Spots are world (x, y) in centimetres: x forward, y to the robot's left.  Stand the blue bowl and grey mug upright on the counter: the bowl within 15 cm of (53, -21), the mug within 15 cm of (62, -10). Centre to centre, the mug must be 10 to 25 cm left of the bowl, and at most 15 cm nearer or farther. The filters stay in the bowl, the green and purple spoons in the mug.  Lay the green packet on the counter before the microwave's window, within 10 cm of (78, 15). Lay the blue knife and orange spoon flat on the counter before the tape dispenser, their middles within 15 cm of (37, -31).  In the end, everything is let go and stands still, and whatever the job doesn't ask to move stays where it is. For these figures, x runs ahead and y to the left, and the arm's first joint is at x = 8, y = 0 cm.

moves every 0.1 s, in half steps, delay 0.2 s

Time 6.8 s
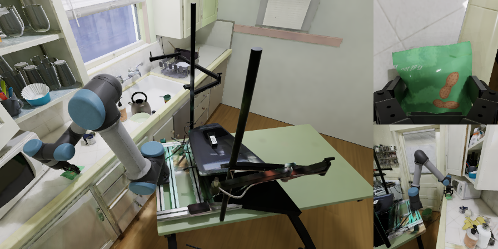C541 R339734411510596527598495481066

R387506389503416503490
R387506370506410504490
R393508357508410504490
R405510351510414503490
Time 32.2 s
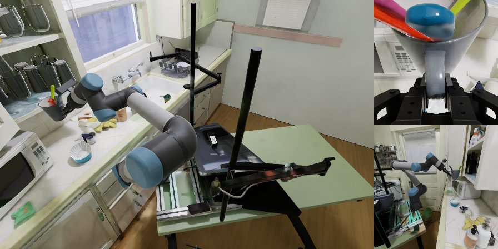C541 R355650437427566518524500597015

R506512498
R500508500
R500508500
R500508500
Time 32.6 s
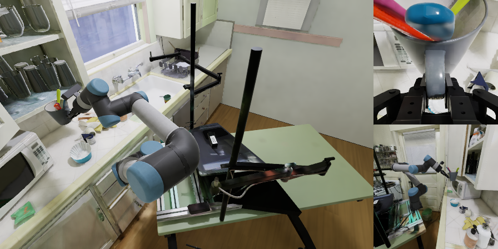C541 R359654436428567519525500597015

R500506500
R500504500
hold
hold
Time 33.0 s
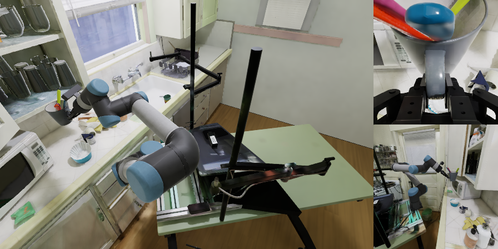C541 R359654436428567519525500597015

hold
R498504501
R492510503
R484520508499502498490
R472532510
R462544511
R454556508499500498490
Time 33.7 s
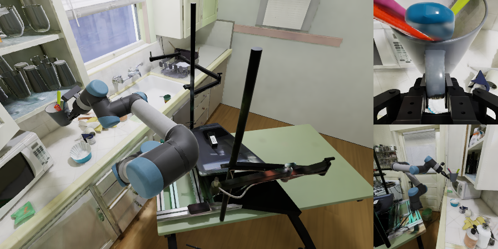C541 R356657437429568519526500597015

R450566503499500496490
R446576496
R443586488501502496490
R444594479
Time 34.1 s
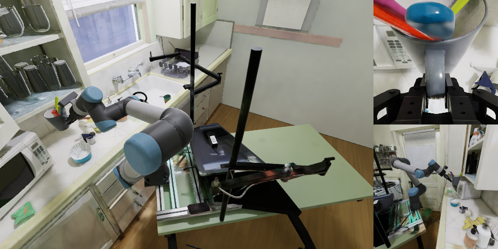C541 R349667438430569519526500597015

R449602469
R454606459499502498490
R461608448
R471606440500504500490
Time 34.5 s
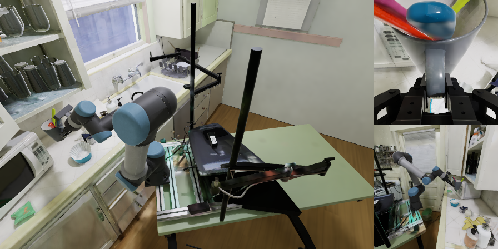C541 R339684434431570520527500596015

R483606434
R493600431
R503594429501502502490
R512584432501502504490
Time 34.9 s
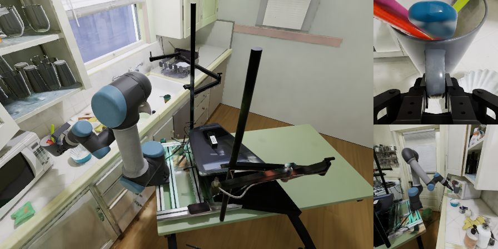C541 R334704424432570521529500596015

R520576436501504504490
R524566441
R526556446501502504490
R525546455
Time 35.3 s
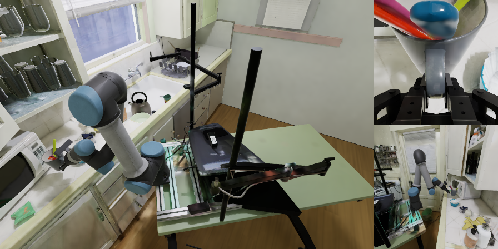C541 R337720411431569522531500595015

R523536464501502504490
R519524474
R513514483
R504504492
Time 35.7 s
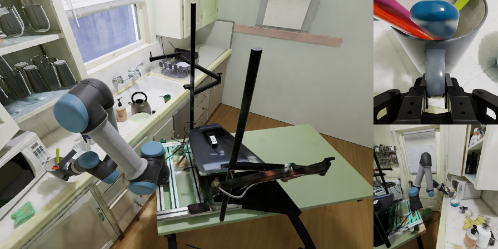C541 R341728404430568523531500595015

R501500497
hold
hold
hold
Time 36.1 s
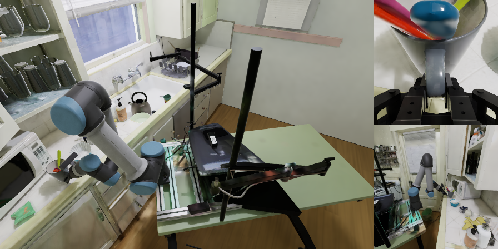C541 R342728403430568524531499595015

hold
R498510501
R498522501
R500526500
R499522498
R497514499
R498510501
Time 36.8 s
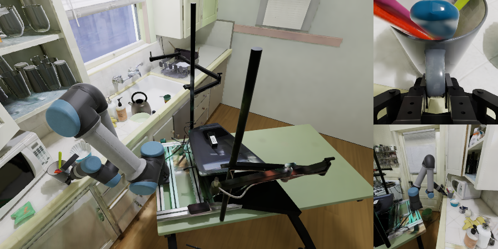C541 R342732403430567524532500595015

R498502501499500503520
R500500500499500503520
R500500500500500500520
R501502502500500500512
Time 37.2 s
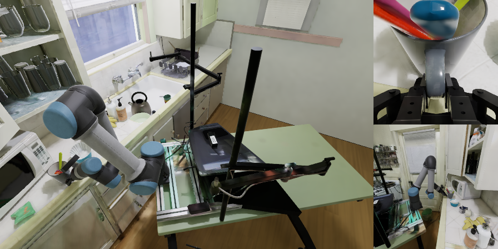C541 R342733403430567523531500595018

hold
hold
hold
hold
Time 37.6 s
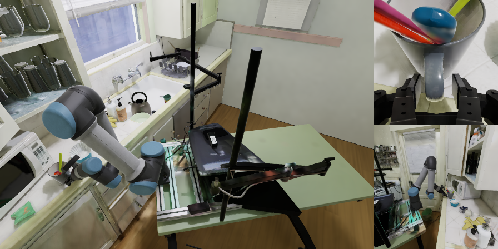C541 R342733403429567523531500595034

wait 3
R530472489497500491500
R560444479493500481500
R577432473489502470500
R570444476486504467500
R564452477485506463500
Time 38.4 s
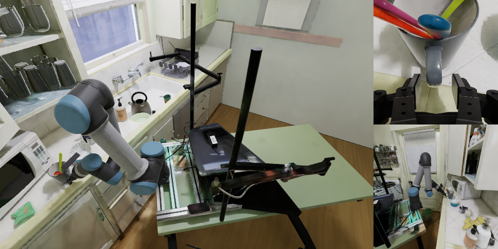C541 R348728401435573522532500595034

R564452477483506464500
R557452480485506463500
R551452482484508465500
R506450498486508465500
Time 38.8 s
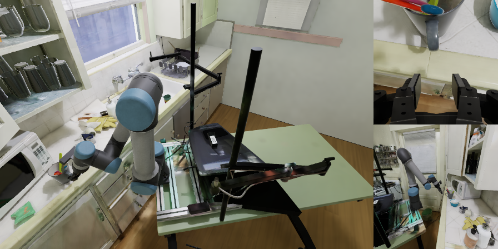C541 R362718397457589515535501594034

R468450511484508465500
R438452522483506464500
R438454522483506464500
R438452522485506463500
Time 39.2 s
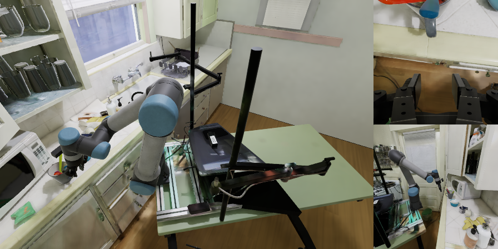C541 R362711397476597508539502592034

R437454520485508463500
R437454520485508463495
R437454520485508463495
R460470514490504476495
